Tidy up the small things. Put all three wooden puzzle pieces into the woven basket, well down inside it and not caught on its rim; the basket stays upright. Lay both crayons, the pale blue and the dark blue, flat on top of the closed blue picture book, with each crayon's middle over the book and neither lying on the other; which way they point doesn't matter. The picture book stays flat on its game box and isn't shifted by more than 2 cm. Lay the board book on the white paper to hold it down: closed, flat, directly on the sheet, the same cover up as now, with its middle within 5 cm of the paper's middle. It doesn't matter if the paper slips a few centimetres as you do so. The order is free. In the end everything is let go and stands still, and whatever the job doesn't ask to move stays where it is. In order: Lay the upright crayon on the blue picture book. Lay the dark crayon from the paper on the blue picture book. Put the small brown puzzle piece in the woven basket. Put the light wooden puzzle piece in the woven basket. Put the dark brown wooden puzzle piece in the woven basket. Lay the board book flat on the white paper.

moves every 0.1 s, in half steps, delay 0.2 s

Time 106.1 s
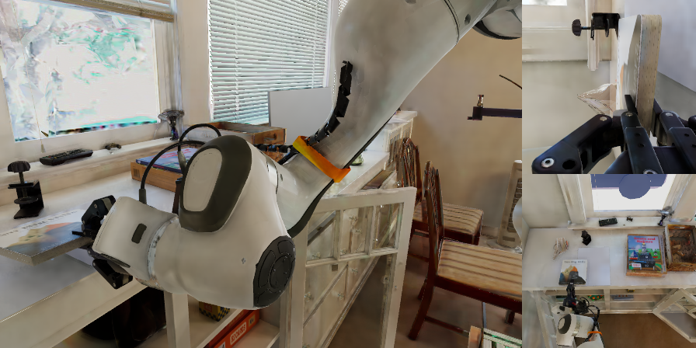C516 R431560370418519554515598489016e575477345

R485466573497506493490
R485462578497506493490
R484464579495506492490
R482466574495506492490
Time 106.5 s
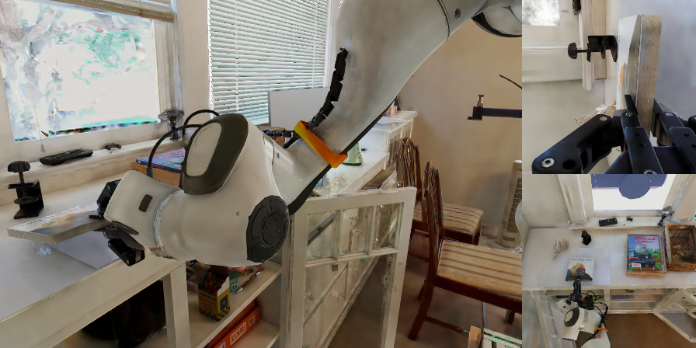C516 R432558382421526556521597485016e577476347

R482474574496506495490
R483482565498506496490
R482490555498504496490
R481500542
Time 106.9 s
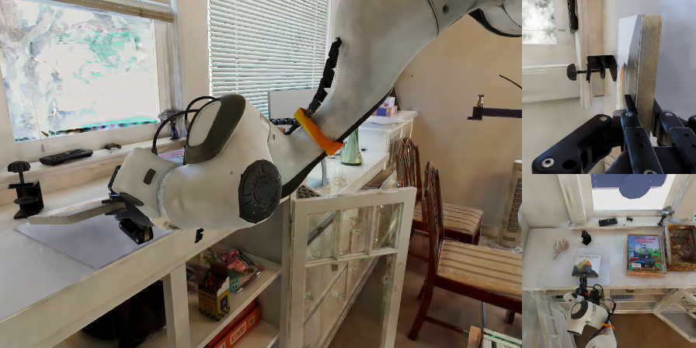C516 R432557391424530558523595481016e577476349

R477506533
R474510526
R472512523
R473510521
